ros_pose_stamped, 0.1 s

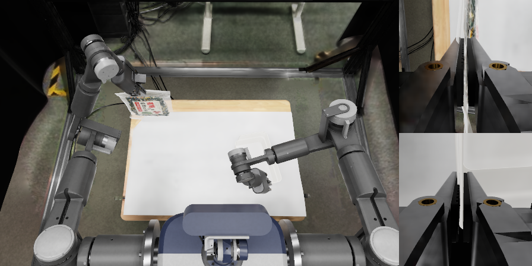R 300 -229 101, 19 -41 -89, 97 19 12, 2. L 544 251 421, 20 -18 -96, -98 0 -20, 2. Camera -47 39 1350, 42 1 -91, 0 -100 -1
right_pose: {position: {x: 0.3003, y: -0.2289, z: 0.1007}, orientation: {x: 0.628, y: 0.743, z: -0.099, w: 0.210}}
right_gripper: {position: 0.0023}
left_pose: {position: {x: 0.5435, y: 0.2511, z: 0.4213}, orientation: {x: -0.693, y: 0.708, z: -0.135, w: 0.008}}
left_gripper: {position: 0.0024}

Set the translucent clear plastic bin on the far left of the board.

right_pose: {position: {x: 0.3356, y: -0.1926, z: 0.1027}, orientation: {x: 0.573, y: 0.787, z: -0.077, w: 0.217}}
right_gripper: {position: 0.0000}
left_pose: {position: {x: 0.5434, y: 0.2511, z: 0.4211}, orientation: {x: -0.693, y: 0.708, z: -0.135, w: 0.008}}
left_gripper: {position: 0.0000}
